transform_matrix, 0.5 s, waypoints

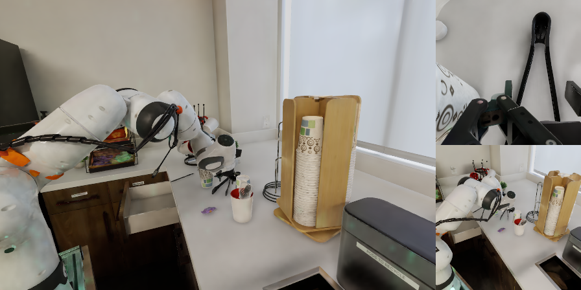R 759 279 27, 33 49 -81, 65 -74 -18, 64. Camera 135 -560 521, 55 79 -27, 81 -58 -6
matrix: 0.685 0.647 0.334 0.759 0.460 -0.740 0.490 0.279 0.564 -0.182 -0.805 0.027; gripper: 0.064

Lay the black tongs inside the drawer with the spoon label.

matrix: 0.671 0.662 0.334 0.761 0.471 -0.729 0.496 0.280 0.572 -0.175 -0.801 0.026; gripper: 0.020
